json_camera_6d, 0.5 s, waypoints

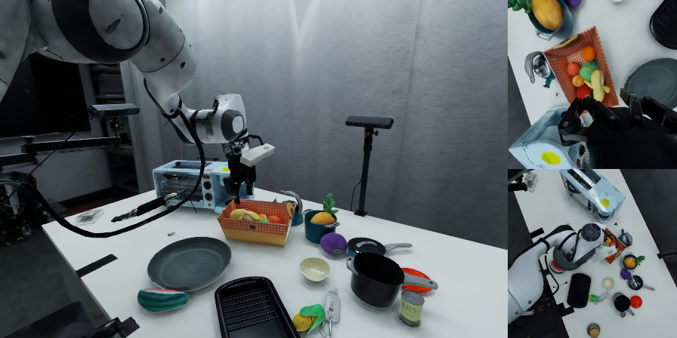R -35 99 862, 12 93 34, -60 34 -73, 66. Camera 499, -5 -96 -27
{"arm": {"position": [-0.035, 0.099, 0.862], "rotation": [0.795, 0.116, -0.596, -0.595, 0.343, -0.727], "gripper": 0.066}}

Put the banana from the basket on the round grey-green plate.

{"arm": {"position": [-0.014, 0.153, 0.901], "rotation": [0.815, 0.105, -0.570, -0.568, 0.335, -0.751], "gripper": 0.066}}
